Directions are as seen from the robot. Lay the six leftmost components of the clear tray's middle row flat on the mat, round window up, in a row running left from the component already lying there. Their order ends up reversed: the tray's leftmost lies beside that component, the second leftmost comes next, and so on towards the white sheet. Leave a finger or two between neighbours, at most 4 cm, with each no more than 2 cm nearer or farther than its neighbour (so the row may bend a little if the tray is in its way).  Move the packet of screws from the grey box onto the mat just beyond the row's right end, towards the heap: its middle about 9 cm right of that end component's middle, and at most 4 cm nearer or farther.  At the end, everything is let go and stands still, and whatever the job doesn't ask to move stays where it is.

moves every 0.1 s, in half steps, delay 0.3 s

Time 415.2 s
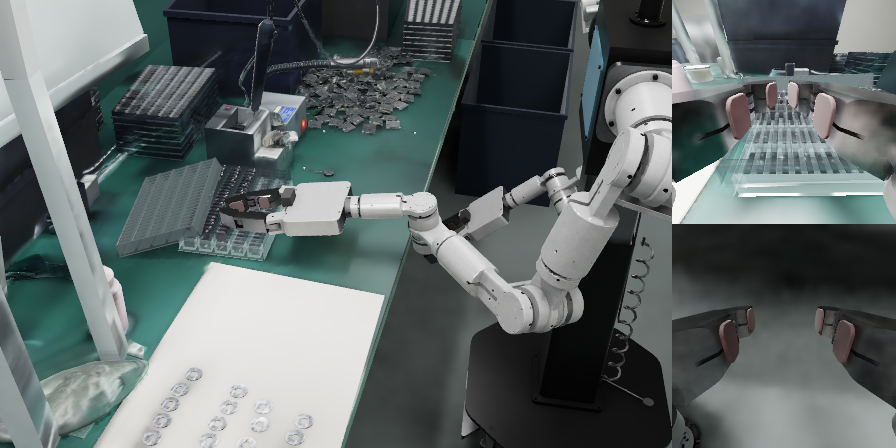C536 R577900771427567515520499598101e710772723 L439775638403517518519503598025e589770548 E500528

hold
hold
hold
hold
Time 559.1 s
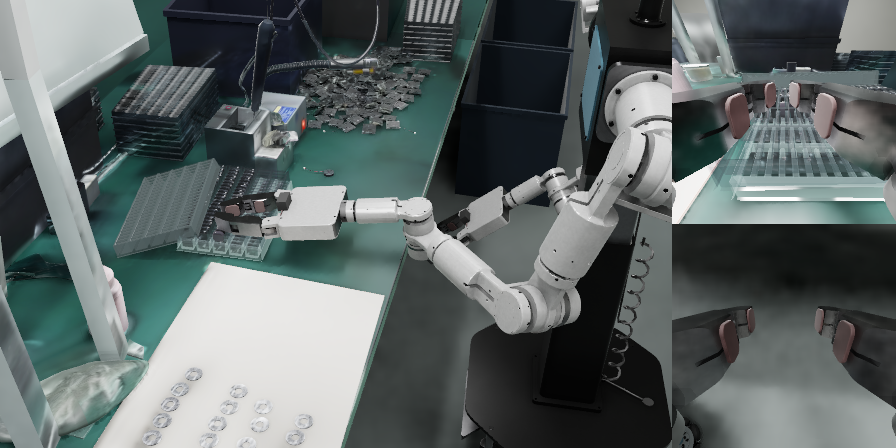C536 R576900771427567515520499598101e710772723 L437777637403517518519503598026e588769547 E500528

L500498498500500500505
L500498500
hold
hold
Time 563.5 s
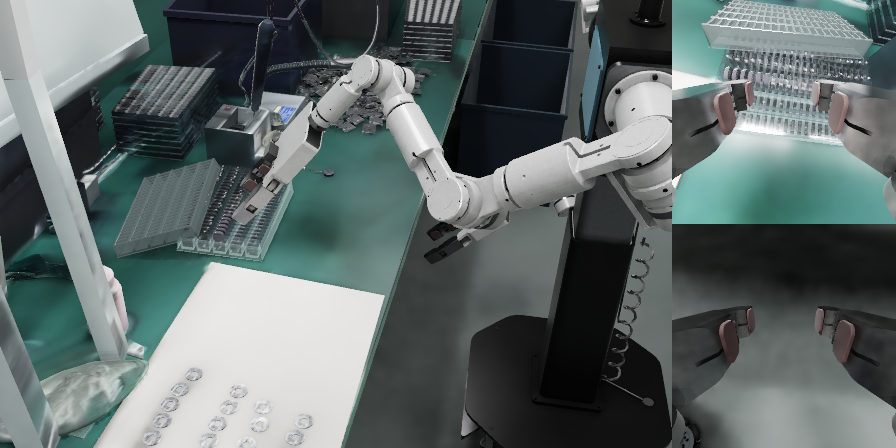C536 R577900771427567515520499598101e710772723 L449776649439579511510493599101e556726575 E500528

L509504502e489490486
L511502502e489488484
L508500498
L509500502
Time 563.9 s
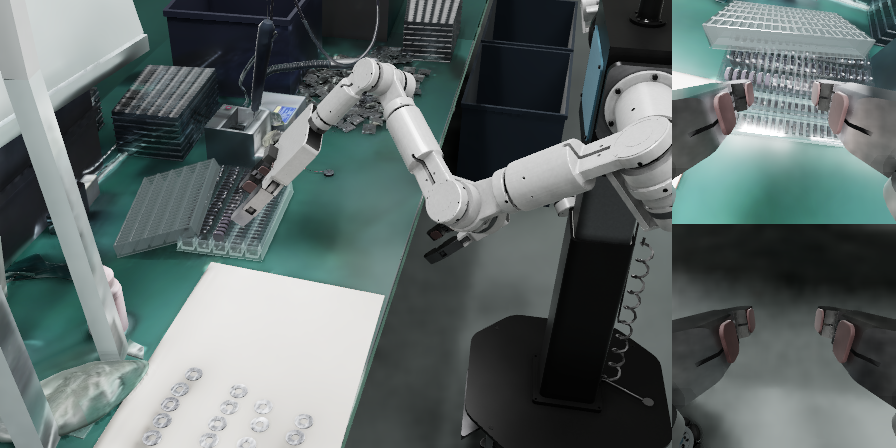C536 R577900771427567515520499598101e710772723 L449777649439578511510493599101e555726573 E500528

L509502502
L509502502
L509500502
L508502500
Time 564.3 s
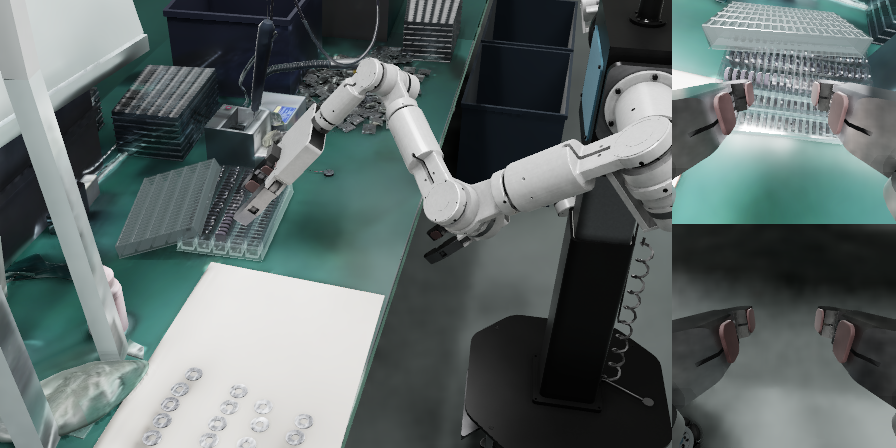C536 R577900771427567515520499598101e710772723 L450776649438578511510494599102e554725572 E500528

L507502503
L502500502e495490497
L498498500e493488497
L494490499
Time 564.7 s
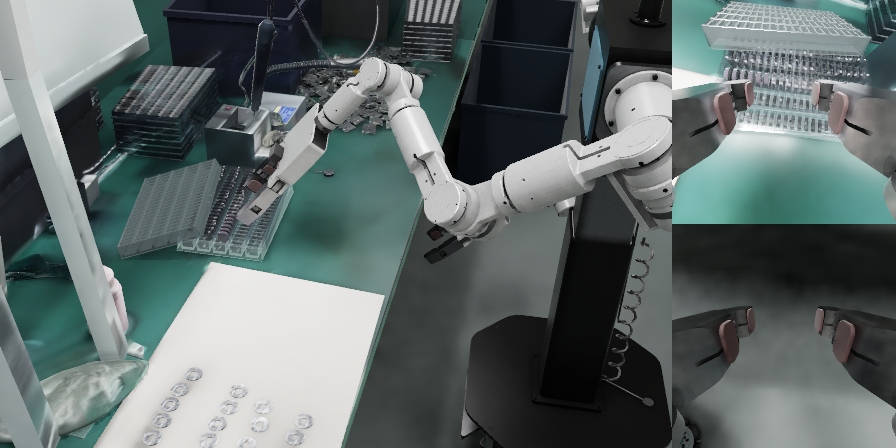C536 R577900771427567515520499598101e710772723 L451776650438578511510494599102e555725571 E500528

L494484499
L494476499501500504500
L496472499500502508500
L492484502500502512500
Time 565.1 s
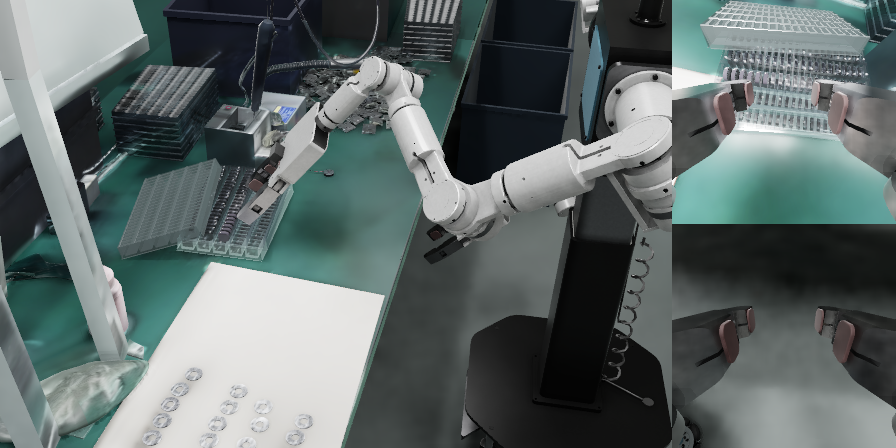C536 R576900771427567515520499598101e710772723 L452776650439578512510493599101e554725571 E500528

L488494502501502514500
L490500500500502512500
L490500502500502510500
L492500502500502508500
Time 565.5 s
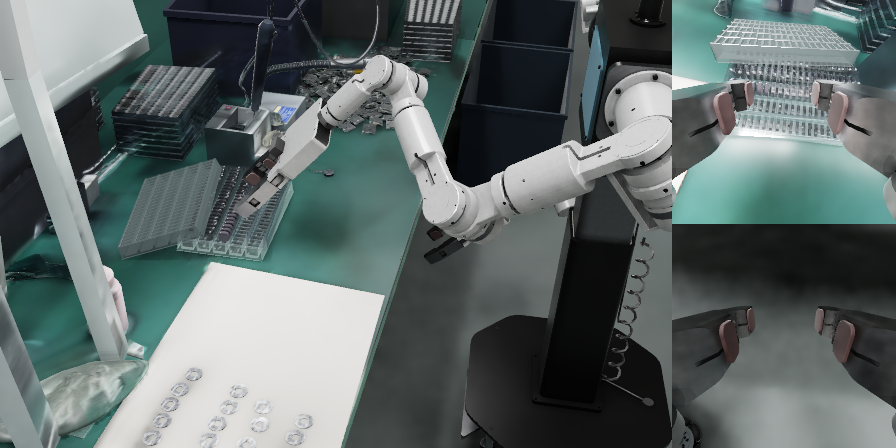C536 R576900771427567515520499598101e710772723 L449771650432572512511494599101e554727569 E500528

L494500499500502508500e516532501
L494502499500500508500e521536504
L494506501502500508500
L496504503501502506500
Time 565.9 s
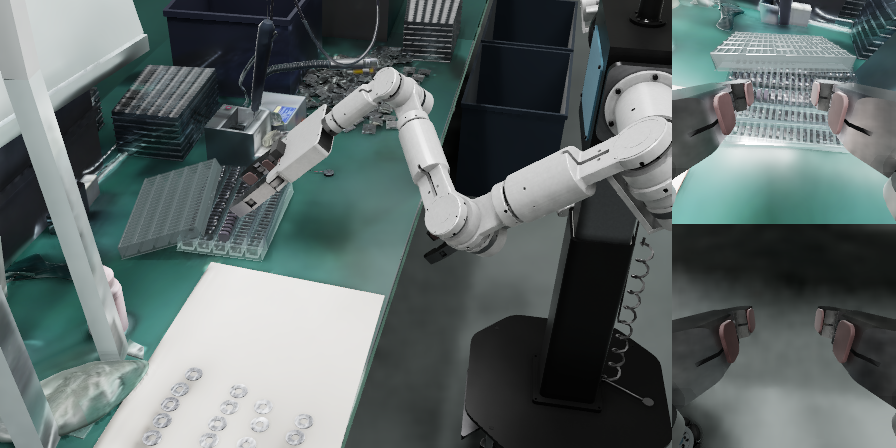C536 R576900771427567515520499598101e710772723 L447771649428568513513495599101e556731567 E500528

L496502503501500506500
L494502501499500506500e517524505
L496504501499502506500e520526506
L498504502
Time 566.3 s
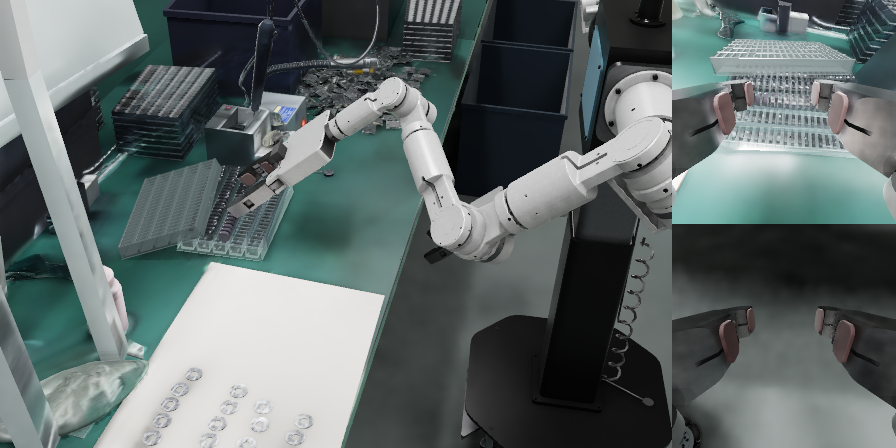C536 R576900771427567515520499598101e710772723 L446771650424564514513495599101e558736566 E500528

L498504498501500504500
L496500501
L496504501501500504500
L494502501501500506500e517522505
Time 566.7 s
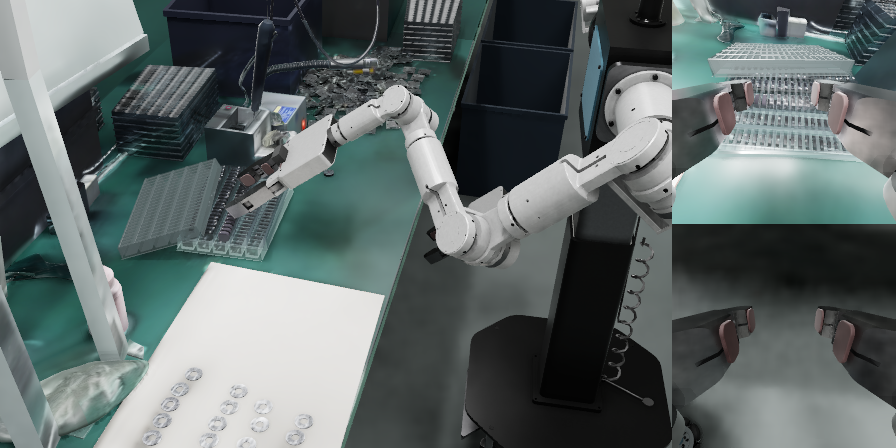C536 R576900771427567515520499598101e710772723 L445771651422560514515496599101e561740566 E500528

L496506499499500504500e520524506
L500508502501500504500
L498504502
L498504500500502502500
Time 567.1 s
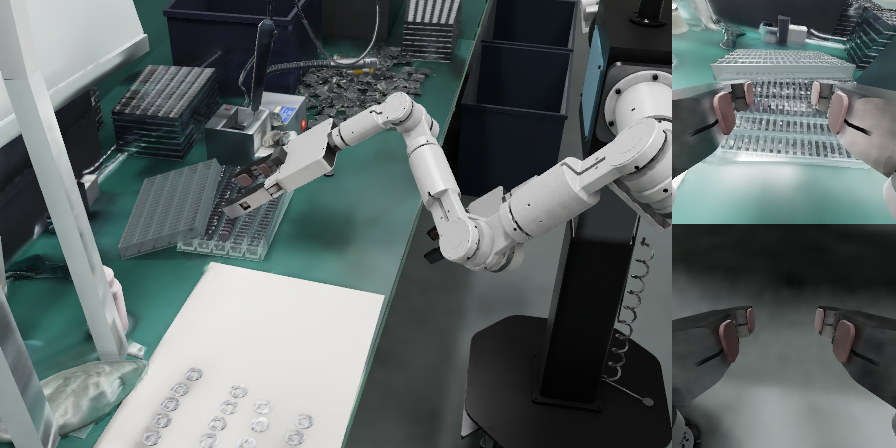C536 R576900771427567515520499598101e710772723 L444772651420558514515496599101e563743566 E500528

hold
Le508506509
Le508506511
hold
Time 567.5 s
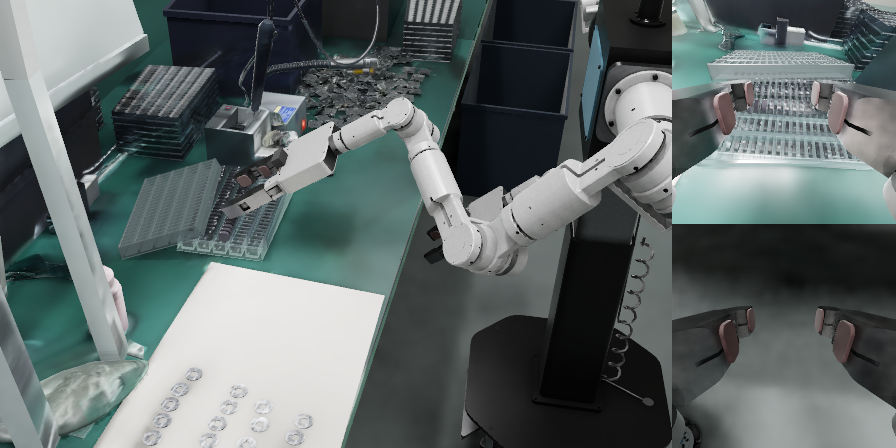C536 R576900771427567515520499598101e710772723 L443773651419556515516496599101e564745566 E500528

hold
hold
L498500500498498500500
L496502501
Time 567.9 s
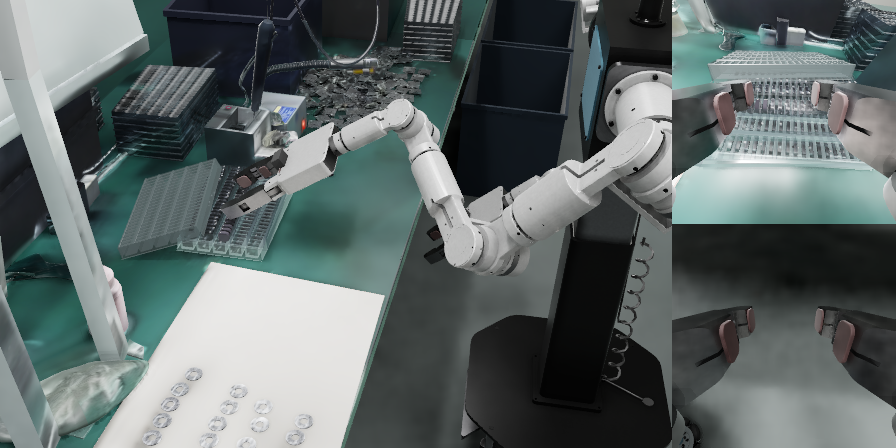C536 R576900771427567515520499598101e710772723 L443773651419556515516496599101e565746566 E500528

L496500503500498500500
L494500499500496500500
L494500501
hold
hold
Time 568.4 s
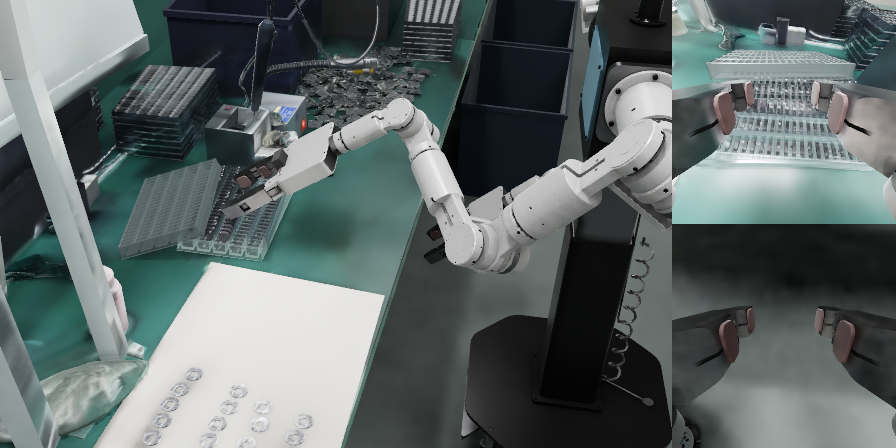C536 R576900771427567515520499598101e710772723 L443773651418556514514496599101e565745567 E500528

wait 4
L500502498
L497504496
L497504496
L497504496
L497504496
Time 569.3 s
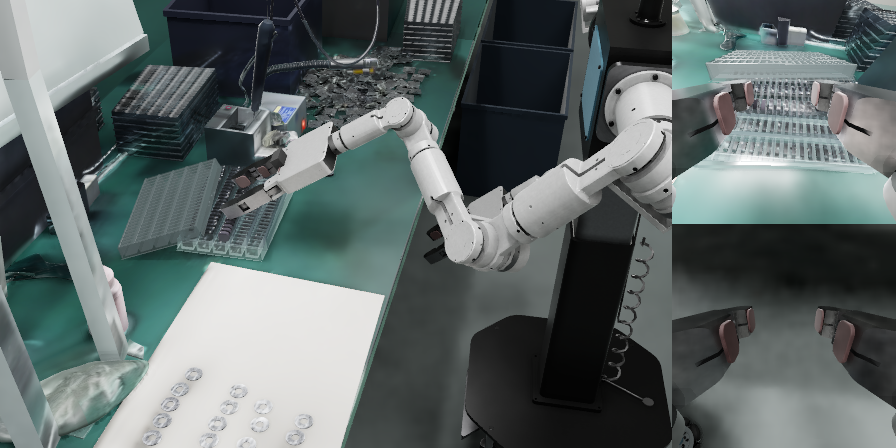C536 R576900771427567515520499598101e710772723 L443773652418556514514496599101e565745568 E500528

L500504498
L500504498
L500504500
L500504500
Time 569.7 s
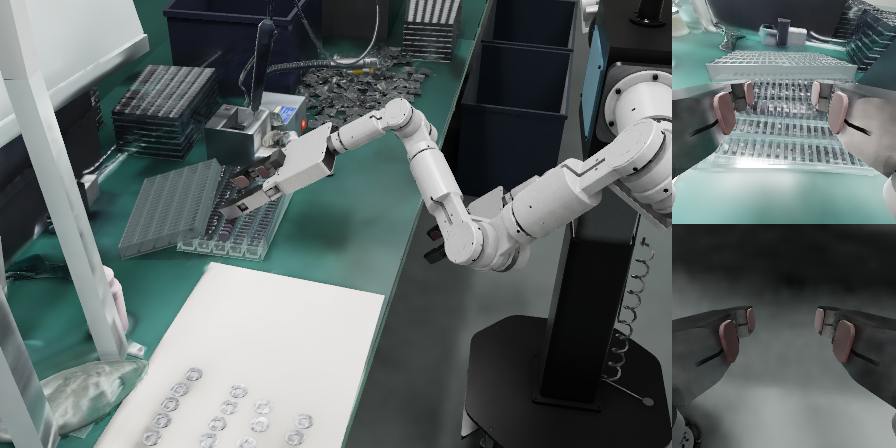C536 R576900771427567515520499598101e710772723 L442773651418556514514496599101e565745568 E500528

L500506498
L500506500
L500506500
hold
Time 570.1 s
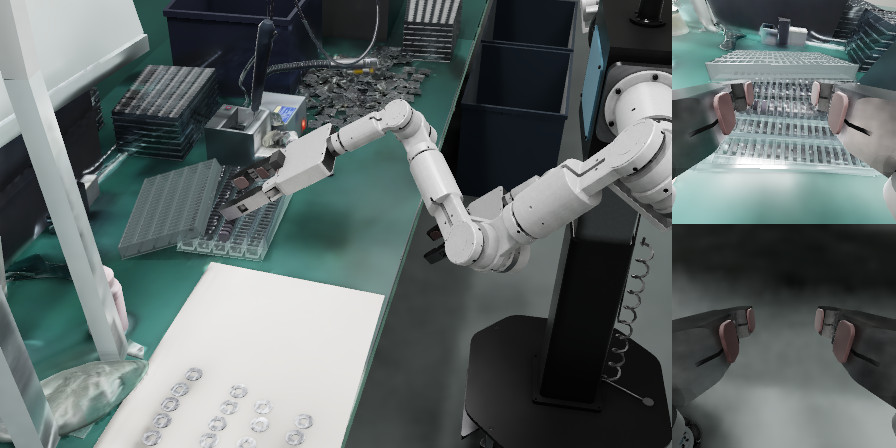C536 R576900771427567515520499598101e710772723 L442774651418556514514496599101e565745567 E500528

L500504500
L500504500e507506507
L500504500e507506507
hold
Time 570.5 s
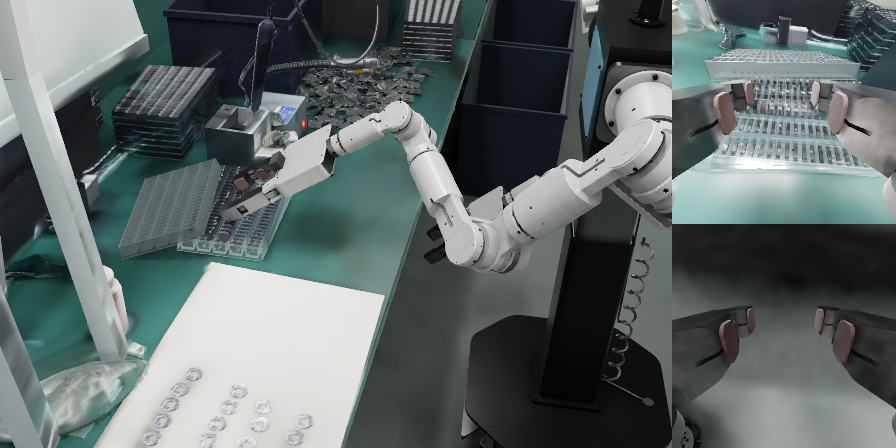C536 R576900771427567515520499598101e710772723 L442775651418556514514496599101e566746567 E500528

hold
hold
L500502500
L500504500
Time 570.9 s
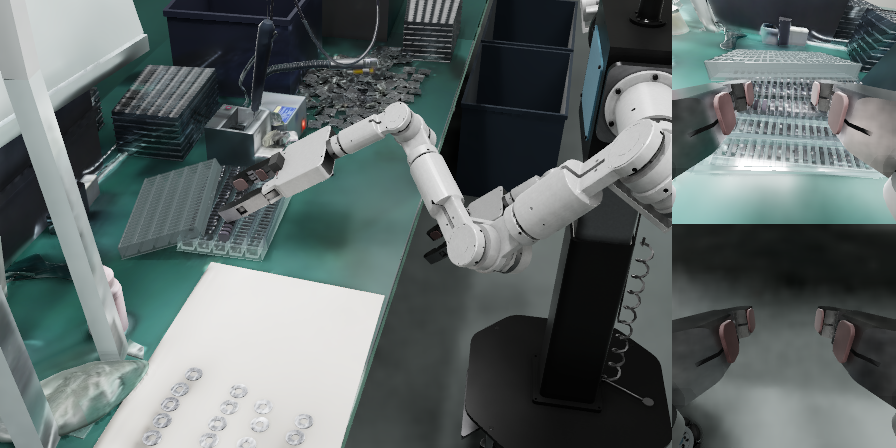C536 R576900771427567515520499598101e710772723 L441775651418555514514496599101e566747568 E500528

L498504500
hold
L498502500
hold
L498500500
L496502501
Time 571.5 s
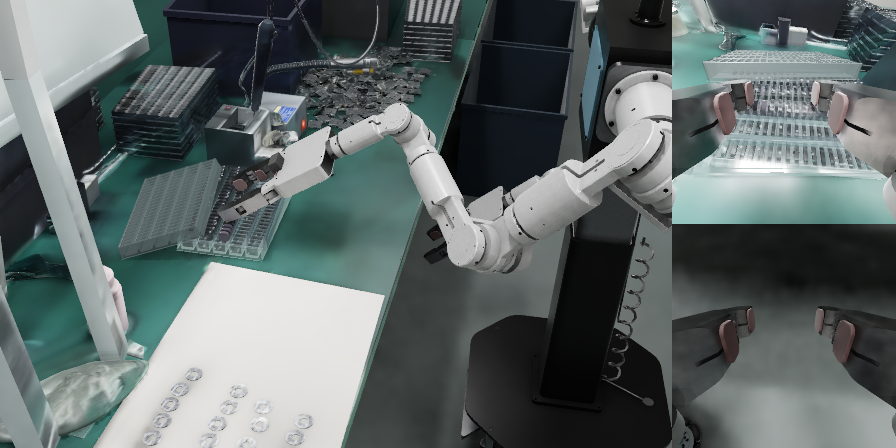C536 R576900771427567515520499598101e710772723 L441775651418555514514497599101e566747568 E500528

L496502501
L498502500
L498502500
L498502500
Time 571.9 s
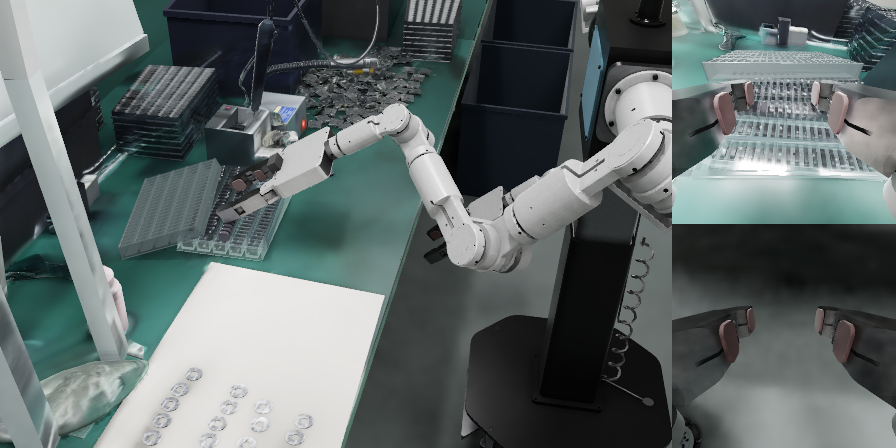C536 R576900771427567515520499598101e710772723 L440776651418555514514497599101e566746568 E500528

hold
hold
L502500500
L504498499
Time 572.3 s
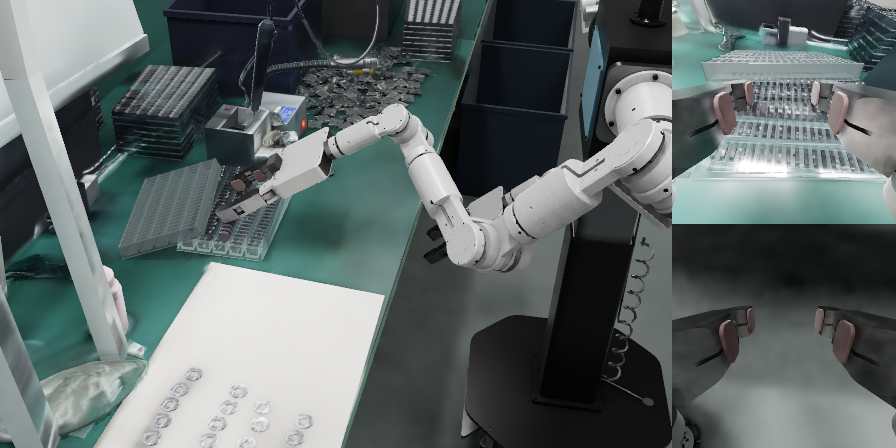C536 R576900771427567515520499598101e710772723 L440776651418555514514497599101e566746568 E500528

hold
hold
L498502500
L496504501
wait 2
L502500500
L504498499
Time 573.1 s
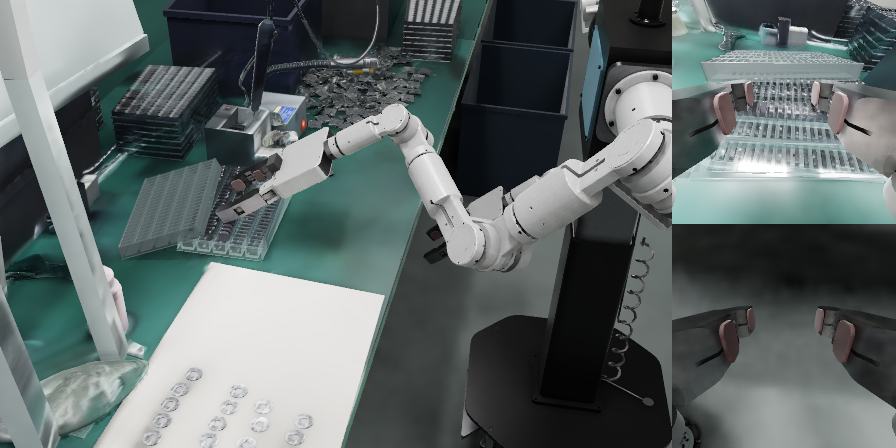C536 R576900771427567515519499598101e710772723 L440776651418555514514497599101e566746568 E500528

L504498499
hold
L498502500
L496502501
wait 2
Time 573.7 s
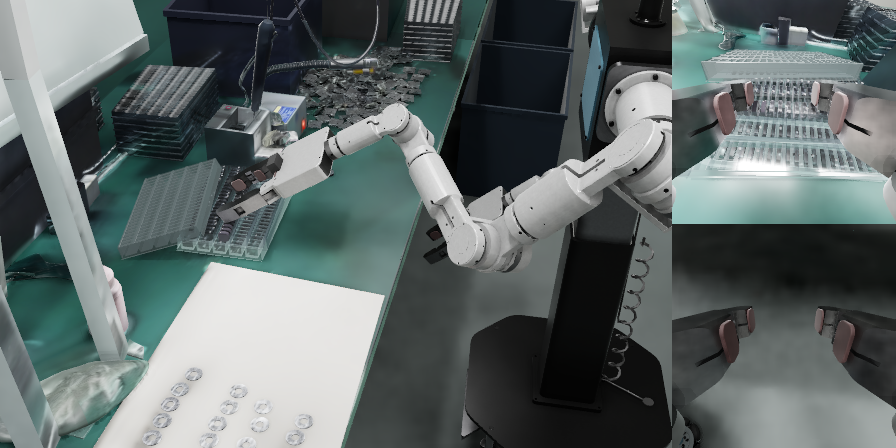C536 R576900771427567515519499598101e710772723 L440776651418555514514496599101e566746568 E500528

hold
L502500500
L504498499
L504498499
hold
L498502500
L496502499
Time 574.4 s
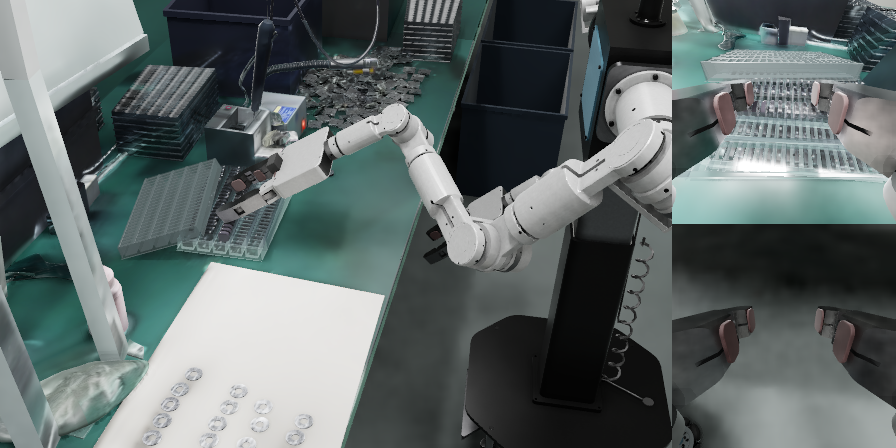C536 R576900771427567515519499598101e710772723 L440776651418555514514496599101e566746568 E500528

hold
hold
hold
L502500500
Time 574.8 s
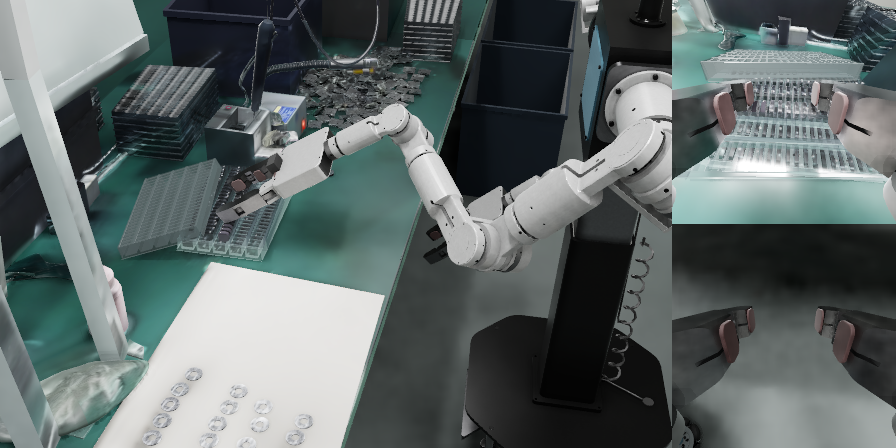C536 R576900771427567515519499598101e710772723 L440776651418555514514496599101e566746568 E500528

L504498499
L504498499
hold
L500502500
L496502501
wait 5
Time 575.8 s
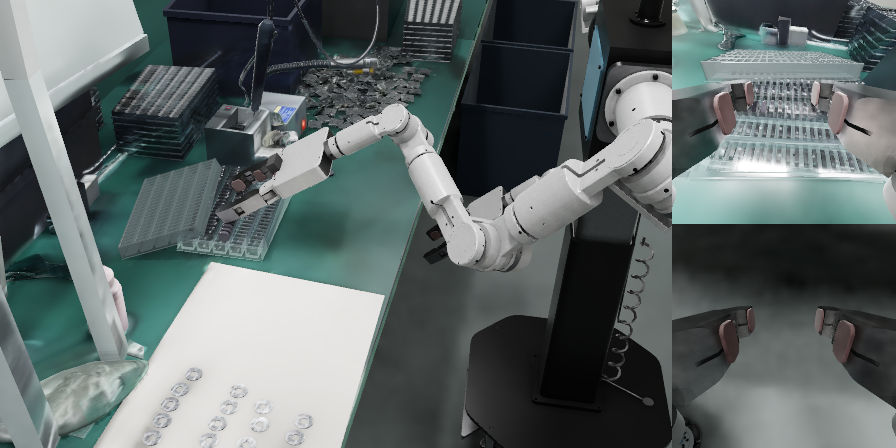C536 R576900771427567515519499598101e710772723 L440776651418555514514496599101e566746568 E500528

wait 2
L502500498
L502498498
L498494500
L494490501
L494486501
L494486501
L494484501
L494482501
L500488500
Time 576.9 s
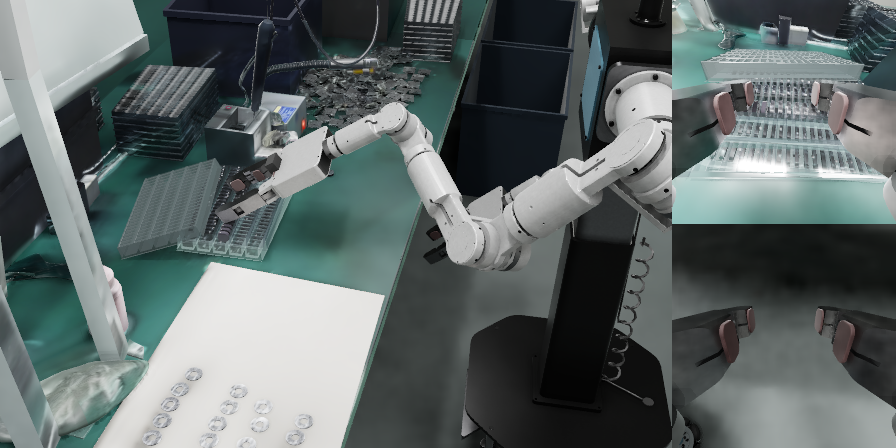C536 R576900771427567515519499598101e710772723 L439775651418556514513496599101e566745568 E500528

L504494499
L506498499
L506498499
L506496499
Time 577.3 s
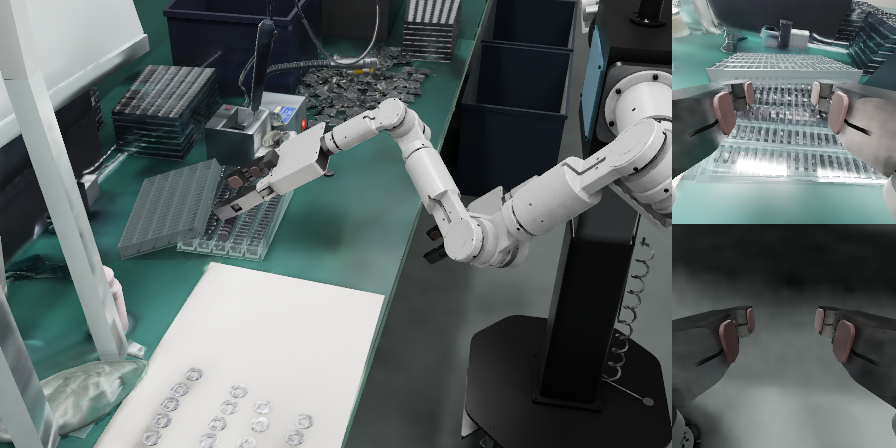C536 R576900771427567515519499598101e710772723 L439773650418556513513496599101e565744569 E500528

L504496499
L504498499
L506500499
L506500501
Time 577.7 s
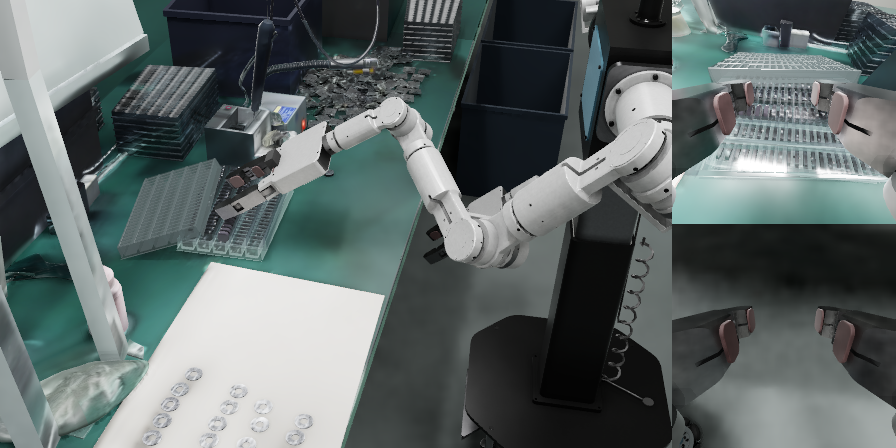C536 R576900771427567515519499598101e710772723 L440773650418556513513496599101e565744569 E500528

L504500501
L504500499
L506500499
hold
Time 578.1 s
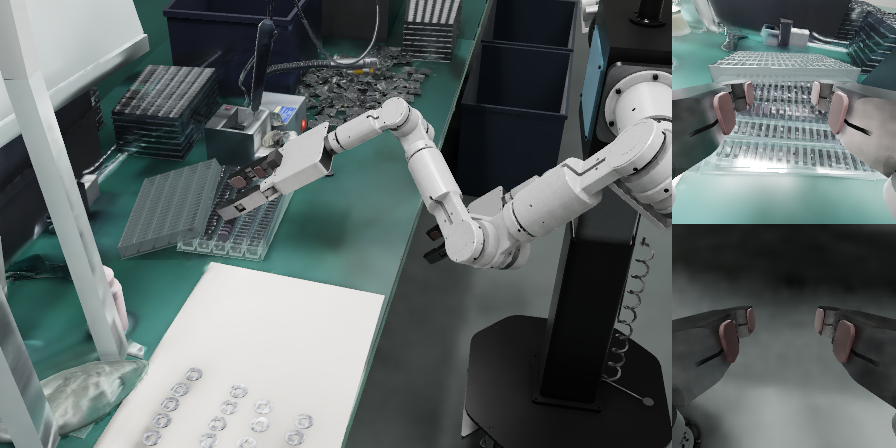C536 R576900771427567515519499598101e710772723 L441773650418556513513496599101e566745569 E500528

hold
hold
hold
L500500502
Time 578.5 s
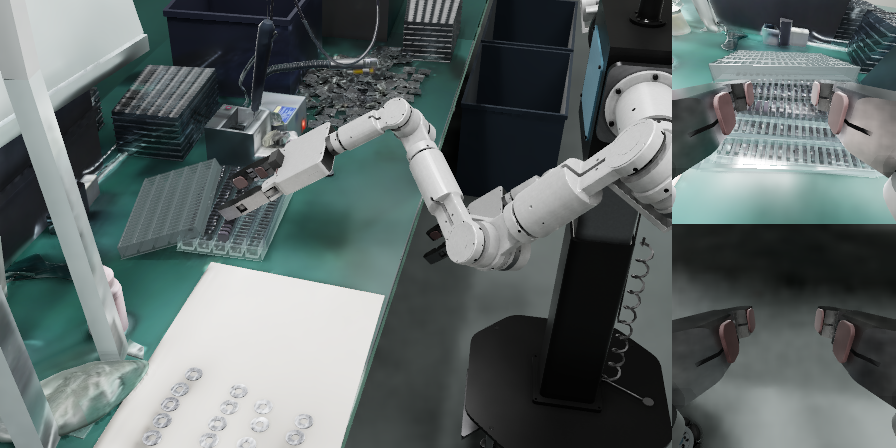C536 R576900771427567515519499598101e710772723 L442773650418556513513496599101e566746568 E500528

L498502502
L499504504
L500504502
L500502500
L500504500
L500506500
L500504502
L500504500
L500506500
L500506500
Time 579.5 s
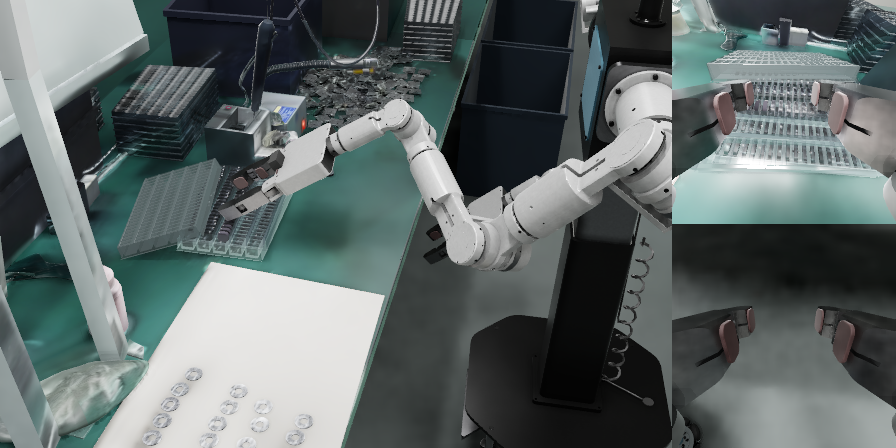C536 R576900771427567515519499598101e710772723 L442774651418556513513496599101e566746568 E500528

hold
L500504500
L500506500
hold
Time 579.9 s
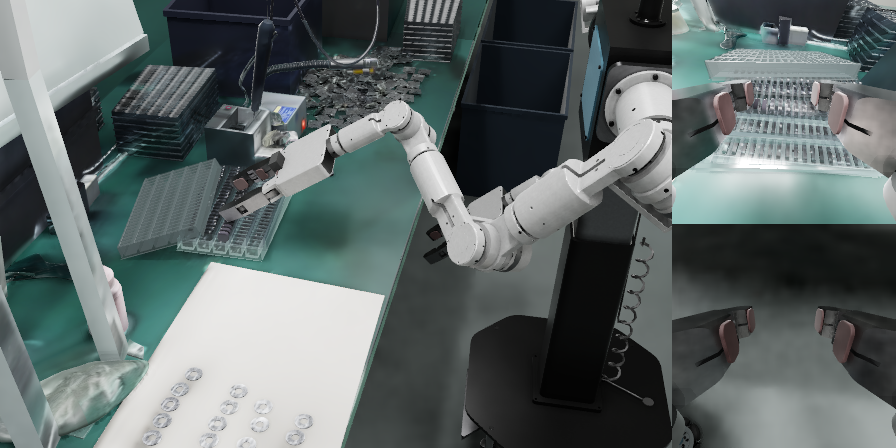C536 R576900771427567515519499598101e710772723 L442775651418556514514496599101e566746568 E500528

hold
hold
hold
L500502498
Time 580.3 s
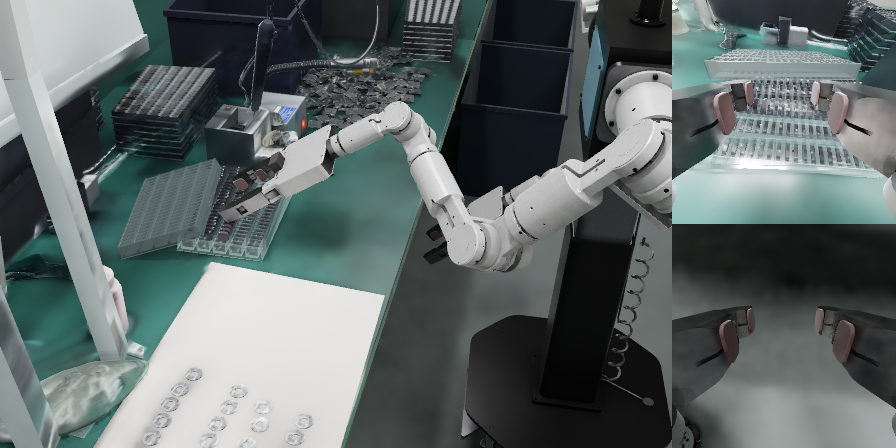C536 R576900771427567515519499598101e710772723 L441775651418555513514496599101e567746568 E500528

L498504498
L496504501
hold
L498500500
L496502501
L496502501
L498502500
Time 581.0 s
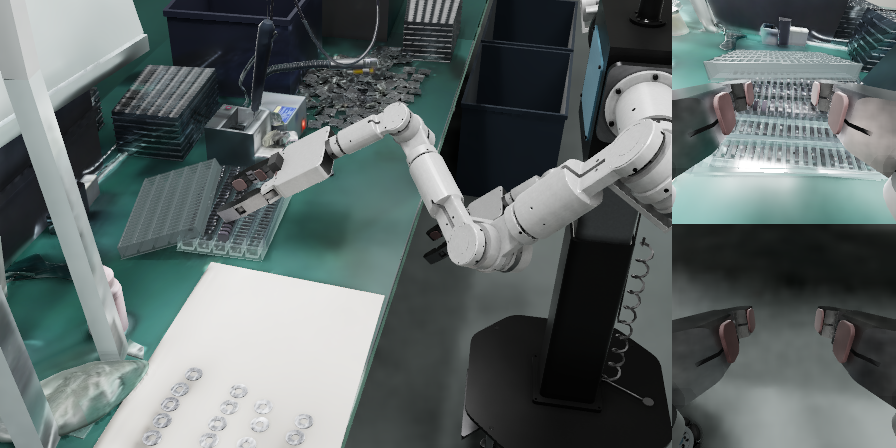C536 R576900771427567515519499598101e710772723 L441775651418555513514496599101e566746568 E500528

L498502500
L496502501
L496502501
L498502500
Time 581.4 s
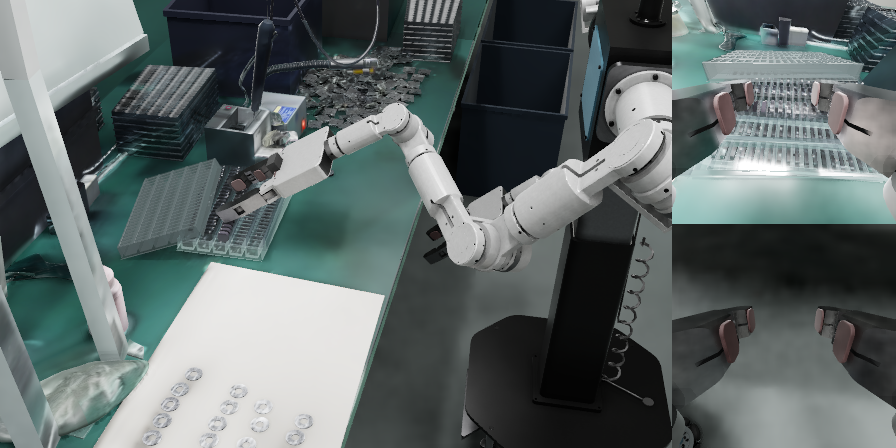C536 R576900771427567515519499598101e710772723 L440776651418555513514497599101e566746568 E500528

hold
hold
L502500500
L504498499
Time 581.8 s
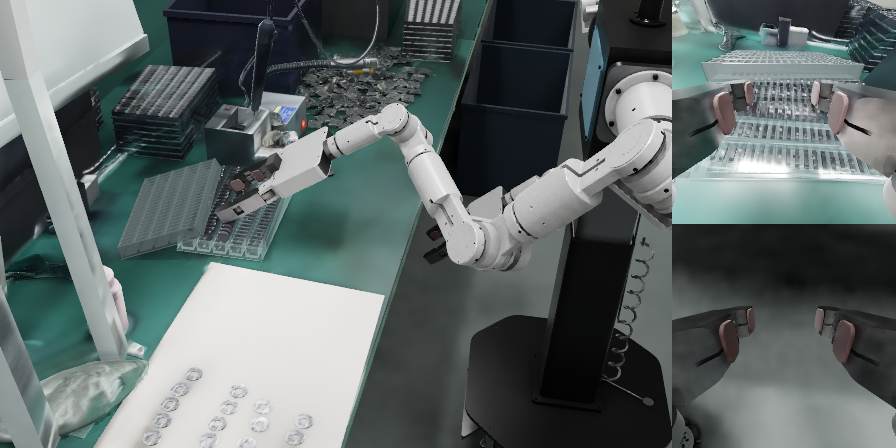C536 R576900771427567515519499598101e710772723 L440776651418555514514497599102e566746568 E500528

hold
hold
L498502500
L496504501
hold
hold
L502500500
L504498497
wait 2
L498502500
L496502501
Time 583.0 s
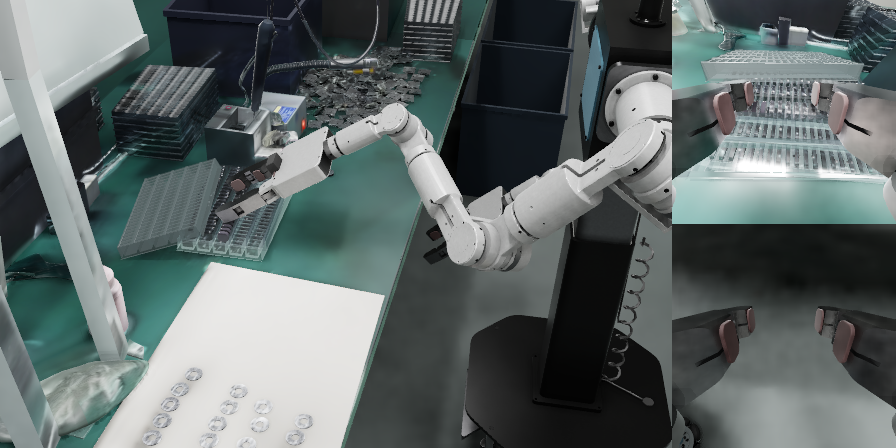C536 R576900771427567515519499598101e710772723 L440776651418555514514496599102e566746568 E500528

L498500500
hold
hold
hold
L502498500
hold
hold
L498502500
L496502501
hold
hold
hold
L502500500
L504498499
hold
hold
L498502500
L496504501
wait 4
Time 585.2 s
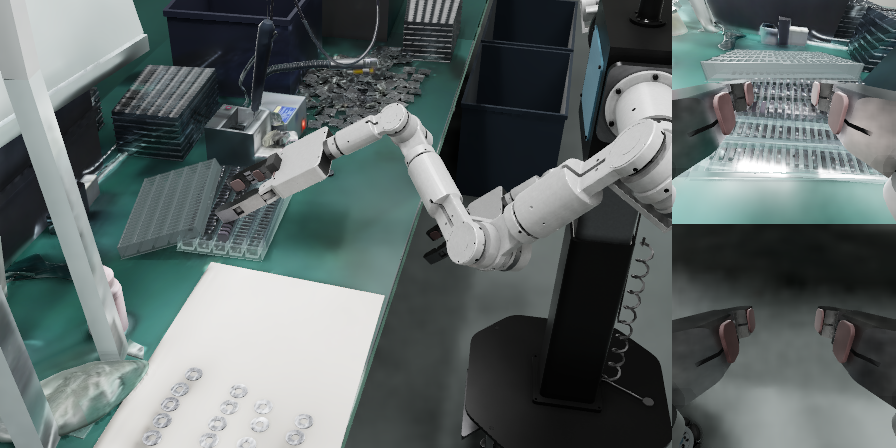C536 R576900771427567515519499598101e710772723 L440776651418555513514496599102e566746568 E500528

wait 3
L500500498
L502500498
L498496500
L494492501
L494486499
L492484500
L494486501
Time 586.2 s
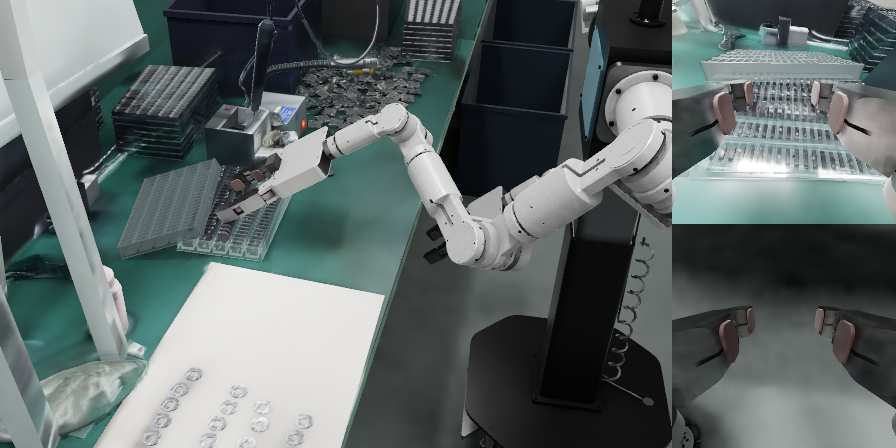C536 R576900771427567515519499598101e710772723 L439776651418555514514496599101e566745569 E500528

L496484501
L500490500
L504494499
L506496499
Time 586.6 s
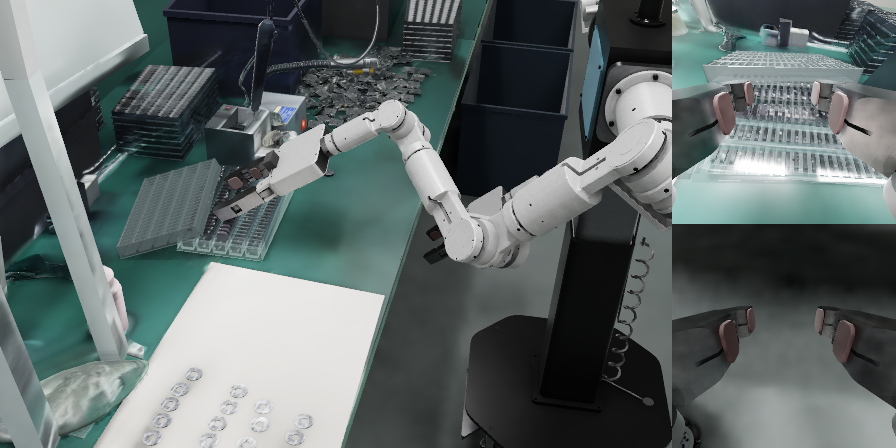C536 R576900771427567515519499598101e710772723 L438774651418556513513496599101e565744569 E500528

L506498499
L504498501
L504498501
L506498499
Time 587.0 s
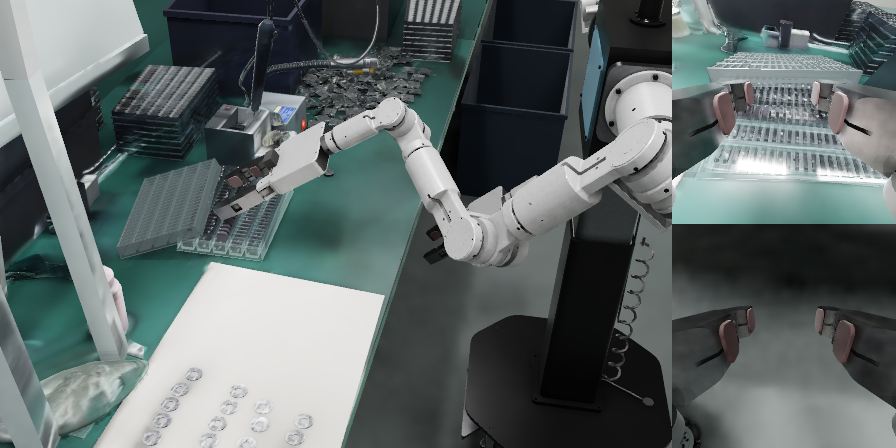C536 R576900771427567515519499598101e710772723 L439773651418556513513496599101e565744569 E500528

L504498499
L502498500
L504500499
L506500499
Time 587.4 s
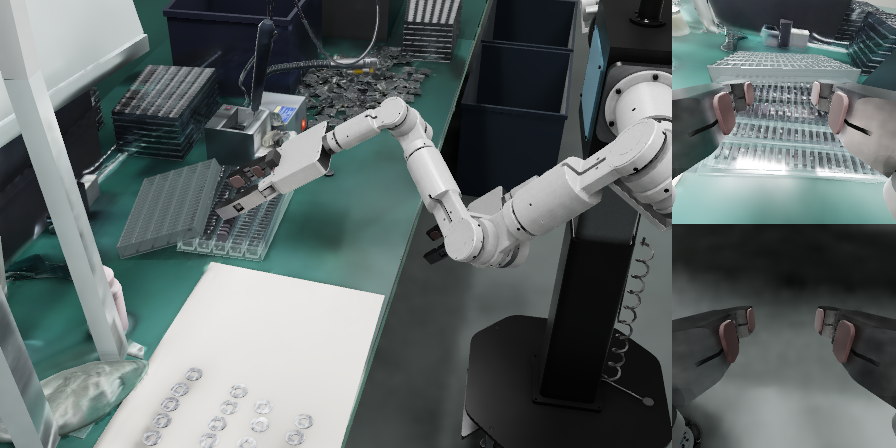C536 R576900771427567515519499598101e710772723 L440773651418556513513496599101e565744569 E500528

L506500499
L504500499
L504500499
hold
